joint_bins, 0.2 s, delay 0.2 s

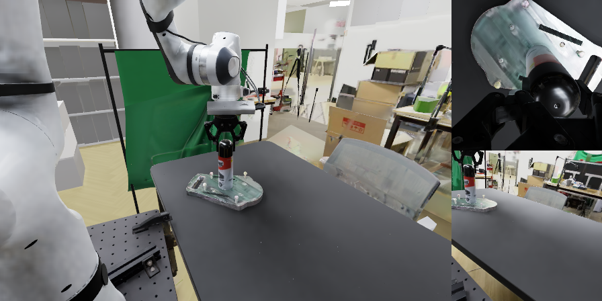R joints 4 10 35 -130 -8 138 -27, 411 331 181, 0 0 -100, -94 34 0, 51. Camera 152 -287 491, 35 83 -43, 92 -39 0

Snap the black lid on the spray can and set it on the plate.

128 128 128 129 127 128 129 34
